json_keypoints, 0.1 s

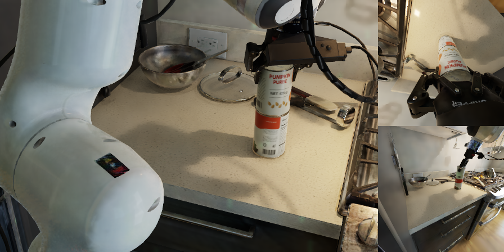R 638 -98 182, 31 16 -94, -46 89 0, 76. Camera -367 -284 698, 79 30 -53, 35 -94 0
{"arm": {"points": [601.3, -116.9, 294.2, 660.6, -140.3, 181.8, 616.3, -55.1, 181.6]}}

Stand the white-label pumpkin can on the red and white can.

{"arm": {"points": [599.9, -116.2, 294.4, 661.3, -145.5, 181.7, 611.3, -49.3, 181.6]}}
